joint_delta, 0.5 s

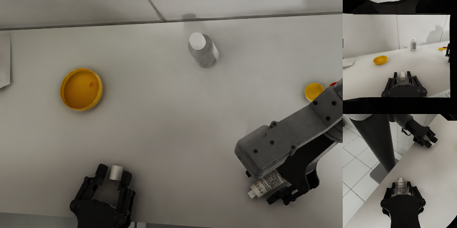R joints 59 59 -96 -96 23 -19 64, 220 -129 17, -46 58 -67, 78 62 0, 39. L joints 33 39 56 -107 5 -28 54, 220 93 16, 97 -21 -11, -21 -98 0, 33. Camera 160 -194 701, 21 28 -94, 7 -96 -27

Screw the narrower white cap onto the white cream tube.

R523490461506508492485461 L500500500502499499499467
